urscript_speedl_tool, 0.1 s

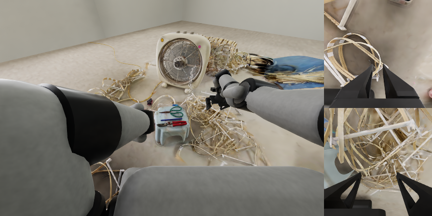R 346 546 526, 0 100 8, 100 0 3, 89. L -364 616 226, -13 99 -7, 12 9 99, 25. Base. Camera 733, 0 72 70, 100 0 0

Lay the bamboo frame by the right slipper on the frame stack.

speedl(in_tool([0.000, 0.000, 0.000, 0.00, 0.00, 0.00]), a=5) # right
rq_move(3) # right
speedl(in_tool([0.068, 0.043, -0.189, -0.44, -0.06, 0.24]), a=5) # left
rq_move(180) # left
set_base([0.000, 0.000, 0.00])
